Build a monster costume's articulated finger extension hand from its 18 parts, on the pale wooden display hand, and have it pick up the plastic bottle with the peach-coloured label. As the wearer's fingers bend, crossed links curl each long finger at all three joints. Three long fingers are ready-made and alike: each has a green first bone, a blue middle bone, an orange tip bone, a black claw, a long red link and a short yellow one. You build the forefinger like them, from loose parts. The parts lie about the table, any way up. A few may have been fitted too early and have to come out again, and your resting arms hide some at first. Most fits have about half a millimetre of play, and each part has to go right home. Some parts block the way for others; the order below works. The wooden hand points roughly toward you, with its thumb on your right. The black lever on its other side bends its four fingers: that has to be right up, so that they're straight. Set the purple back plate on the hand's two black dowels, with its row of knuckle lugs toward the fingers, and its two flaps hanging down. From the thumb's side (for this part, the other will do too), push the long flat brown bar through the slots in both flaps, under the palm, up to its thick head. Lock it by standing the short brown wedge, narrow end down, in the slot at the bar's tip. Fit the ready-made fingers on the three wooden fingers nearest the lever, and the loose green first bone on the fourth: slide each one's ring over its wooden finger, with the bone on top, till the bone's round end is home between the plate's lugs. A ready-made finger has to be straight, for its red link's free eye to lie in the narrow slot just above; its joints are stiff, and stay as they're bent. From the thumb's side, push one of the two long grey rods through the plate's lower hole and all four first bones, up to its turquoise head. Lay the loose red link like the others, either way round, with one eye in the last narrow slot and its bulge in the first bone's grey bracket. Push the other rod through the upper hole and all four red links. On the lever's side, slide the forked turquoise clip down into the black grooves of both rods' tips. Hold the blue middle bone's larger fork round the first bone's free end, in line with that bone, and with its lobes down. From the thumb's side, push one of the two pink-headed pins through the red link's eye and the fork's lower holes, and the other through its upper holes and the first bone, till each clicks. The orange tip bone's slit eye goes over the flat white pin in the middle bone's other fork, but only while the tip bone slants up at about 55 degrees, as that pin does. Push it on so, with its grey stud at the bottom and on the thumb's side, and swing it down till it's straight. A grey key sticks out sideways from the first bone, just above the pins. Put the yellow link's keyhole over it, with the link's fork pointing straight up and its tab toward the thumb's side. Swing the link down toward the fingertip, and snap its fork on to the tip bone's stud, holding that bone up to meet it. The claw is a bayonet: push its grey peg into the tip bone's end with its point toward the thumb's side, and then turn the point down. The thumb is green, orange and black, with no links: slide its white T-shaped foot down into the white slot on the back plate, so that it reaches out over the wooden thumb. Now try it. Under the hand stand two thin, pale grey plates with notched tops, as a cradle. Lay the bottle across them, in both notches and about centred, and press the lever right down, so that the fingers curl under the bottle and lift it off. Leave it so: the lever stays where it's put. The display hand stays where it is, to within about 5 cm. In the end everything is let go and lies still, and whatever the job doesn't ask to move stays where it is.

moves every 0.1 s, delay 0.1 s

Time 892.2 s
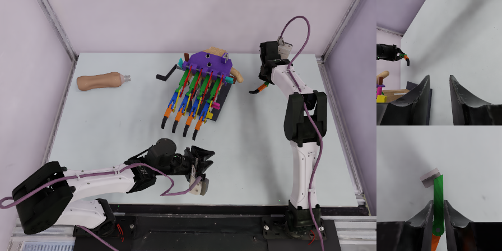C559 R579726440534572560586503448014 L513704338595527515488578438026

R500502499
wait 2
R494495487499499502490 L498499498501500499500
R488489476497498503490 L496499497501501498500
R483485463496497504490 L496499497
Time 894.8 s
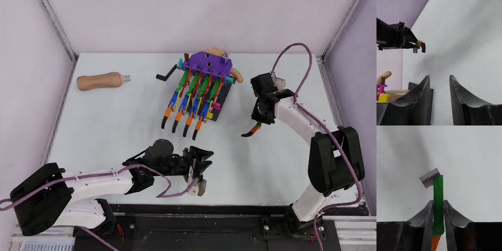C559 R559719384516587547592503461014 L512703337596525514489579439026

R470502454486497508490
R465503449484496508490
R470501455486497508490
R468497458485497508490
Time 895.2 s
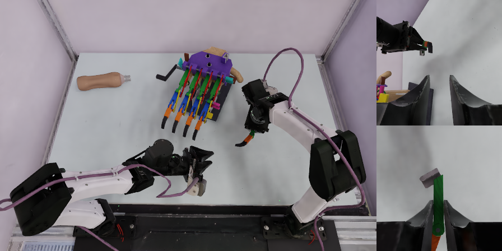C559 R551721375511592539594503466014 L512703337596525514489579439026

R467493460484498507490
R463490460483498507490
R468492467485499506490
R475498466484500504490
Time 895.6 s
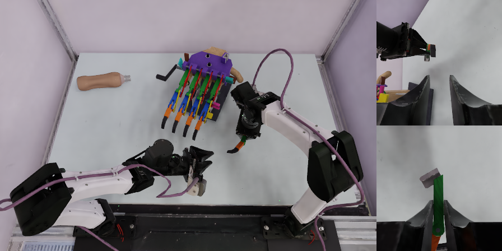C559 R541719367505595530595505470014 L512703337596525514489579439026

R482501466483501502490
R482499467484501502490
R482497470486500502490
R487497474489501502490
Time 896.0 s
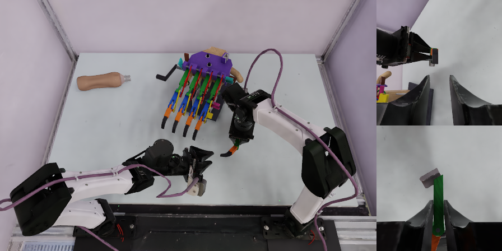C559 R535719362503598521596503471014 L512703337596525514489579439026

R490497476489501502490
R492497477490502502490
R491497478490501501490
R490497477490501501490
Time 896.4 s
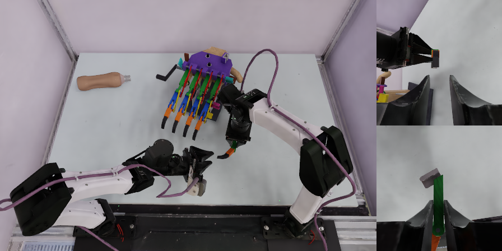C559 R533718359502599517596503472014 L512703337596525514489579439026

R490497477490501501490
R491497478490501501490
R494497480491502501490
R496497482492502501490
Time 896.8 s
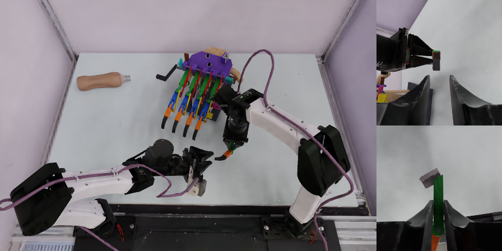C559 R530718357502599514596502472014 L512704337596525514488578439026

R497498484493502501490
R498498485493501501490
R497498485493501501490
R497498485493501501490
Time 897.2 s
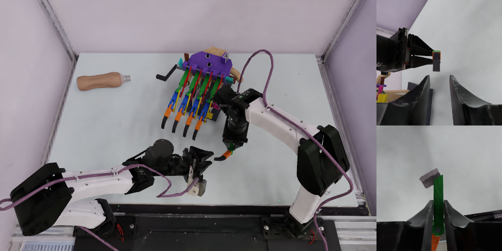C559 R530718356502599513596501472013 L512704337596525514488578439026

R498498487494501501490
R499499491496501500490
R500500495
hold
